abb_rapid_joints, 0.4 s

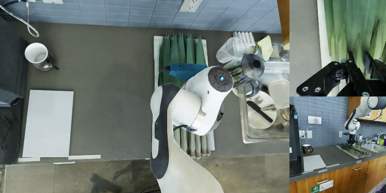R joints 43 28 -59 -116 30 126 157, 574 -120 215, -1 2 -100, -17 -98 -2, 23. Camera 489 141 998, 15 -16 -97, -16 -98 14
MoveAbsJ [42.7,27.6,-58.8,-115.8,30.4,126.0,157.1], vmax, fine, tool0;
g_MoveTo 22.9;

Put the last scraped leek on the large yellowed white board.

MoveAbsJ [44.0,28.9,-60.4,-113.5,30.7,125.1,157.3], vmax, fine, tool0;
g_MoveTo 0.0;
